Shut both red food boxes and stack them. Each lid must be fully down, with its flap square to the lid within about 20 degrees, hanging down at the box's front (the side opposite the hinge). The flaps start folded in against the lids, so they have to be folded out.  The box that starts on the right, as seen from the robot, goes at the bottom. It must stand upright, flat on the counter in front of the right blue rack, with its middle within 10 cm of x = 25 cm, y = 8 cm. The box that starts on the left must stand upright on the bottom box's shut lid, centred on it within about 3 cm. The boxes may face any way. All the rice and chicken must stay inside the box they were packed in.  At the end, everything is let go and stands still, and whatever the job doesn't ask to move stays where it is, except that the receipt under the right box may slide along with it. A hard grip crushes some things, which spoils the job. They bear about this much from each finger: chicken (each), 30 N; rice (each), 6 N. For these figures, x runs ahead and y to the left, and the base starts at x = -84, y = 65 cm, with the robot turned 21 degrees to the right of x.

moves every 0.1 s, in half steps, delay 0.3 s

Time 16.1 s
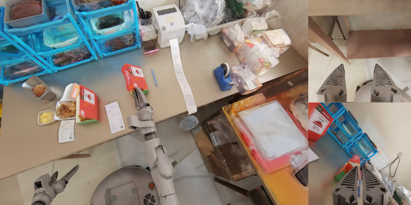C568 R475655327468500595561424521015e509625166 L360728227488585552596497527119e384626107 E500530

R516474535470502507495
R495482561467504504500
R480488584465506504500
R467496576468506507500
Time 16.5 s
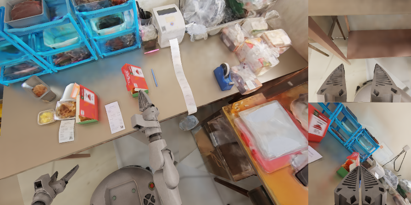C568 R480652327469517593564431534002e512625162 L360728227488585552596497527119e384626107 E500530

R467502559472506508500
R456528532476506509500
R449544515480508510500
R458548501489504507500
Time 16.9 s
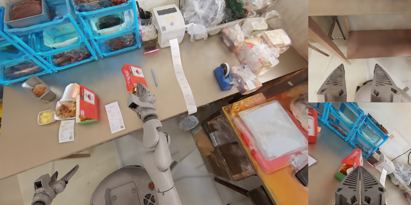C568 R476655339472539587567442548000e507623177 L360728227488585552596497527119e384626107 E500530

R470540501
R483530501
R489518501
R493506502
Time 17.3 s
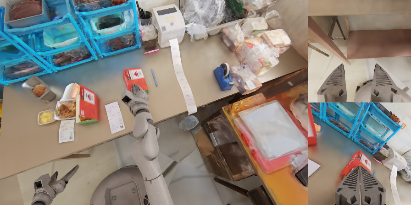C568 R469665341473548583570451551000e500620184 L360728227488585552596497527119e384626107 E500530

R494504500
R496504501
R496504501
R496504499
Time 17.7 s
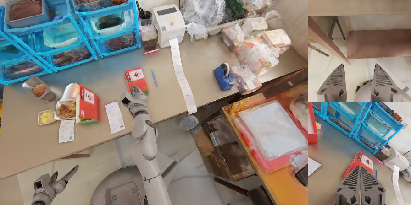C568 R467667341473547584570450551000e498621184 L360728227488585552596497527119e384626107 E500530

R496504499
R496502499
R496502499
R497494489498500506500
R499486477500502506500
R509466452505506512500
R511450432508506515500
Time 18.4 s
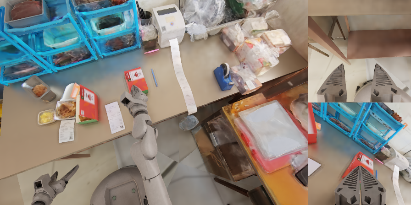C568 R467667341473547584571451551000e499621183 L360728227488585552596497527119e384626107 E500530

R492462413508508519506
R472474405510510522506
R442494398512512527509
R423504398514514530508
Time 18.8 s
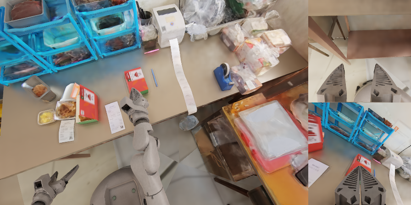C568 R468659331472541587576454546000e500624171 L360728227488585552596497527119e384626107 E500530

R410512394513512531509
R415508397516512530506
R417508398514512530509
R417510398514514530507
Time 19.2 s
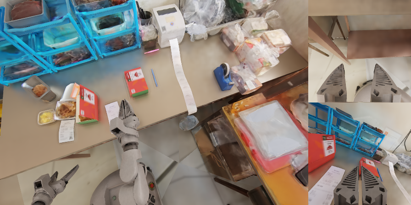C568 R456656312474527593587464535009e493626148 L360728227488585552596497527119e384626107 E500530

R417510404515514532508
R413512411516514530505e476486476
R413518443512512527500e474500521
R419520478512510523500
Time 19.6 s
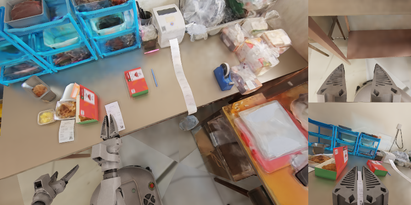C568 R438656292479511597595480523019e483622131 L360728227488585552596497527119e384626107 E500530

R441508502512508516500
R455498511508504513500
R480492510504502508500e495506534
R493490508e510508516
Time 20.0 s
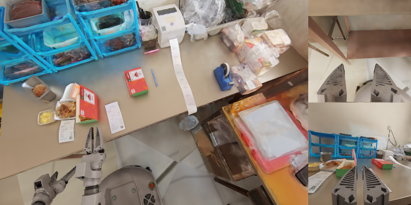C568 R421661280486500599599494514022e477621132 L360728227488585552596497527119e384626107 E500530

R508496509
R506498506
R505500506
R505500506
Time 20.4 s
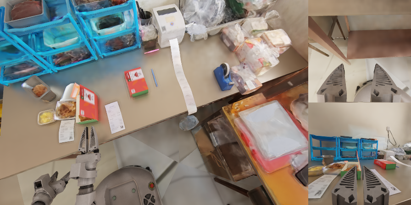C568 R416660281486497599599498514022e475621138 L360728227488585552596497527119e384626107 E500530

R505500504
R503500503
hold
hold
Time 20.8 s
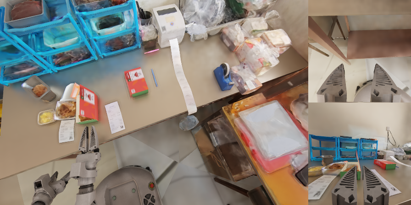C568 R417660281487497599599498513022e475621139 L360728227488585552596497527119e384626107 E500530

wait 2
R499502508
R498502518
R495504536501500498500
R489504549e498506554
R485500554e498506558
R488492557
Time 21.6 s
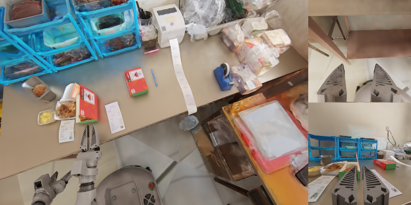C568 R417661284487497599599498513022e474621141 L360728227488585552596497527119e384626107 E500530

R487492553
R487494548
R500490540
R515484532
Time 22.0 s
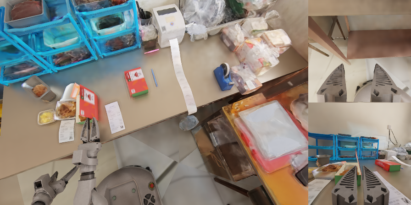C568 R415662294487497599599497513022e473622151 L360728227488585552596497527119e384626107 E500530

R512486516
R501486504e522510497
R494484498e523510493
R498478499
